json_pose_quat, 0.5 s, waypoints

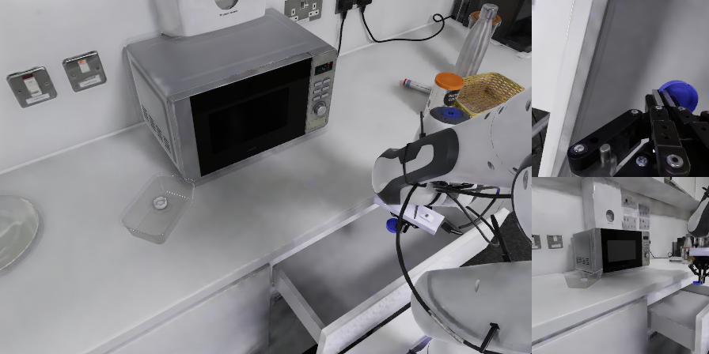R 280 -153 -32, 3 -2 -100, 95 32 2, 4. Camera -54 444 741, 59 -38 -71, -53 -85 0
{"arm": {"position": [0.280, -0.153, -0.032], "rotation": [0.018, 0.581, 0.813, -0.001], "gripper": 0.004}}

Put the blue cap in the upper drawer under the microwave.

{"arm": {"position": [0.290, -0.152, -0.166], "rotation": [0.000, 0.570, 0.821, -0.002], "gripper": 0.000}}
